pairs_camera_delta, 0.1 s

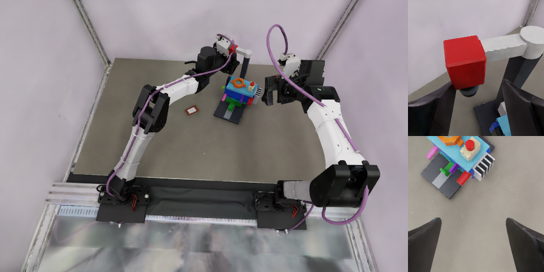R 269 -156 811, -25 -33 91, 96 -23 18, 86. L 126 -349 963, 69 -60 41, 72 60 -34, 62. Camera 869, 2 -49 -87

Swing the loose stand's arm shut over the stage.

R: grip=+1 | L: position x=-8 y=-14 z=-21 rotation rx=+2.6 ry=+1.0 rz=-0.6 grip=-1
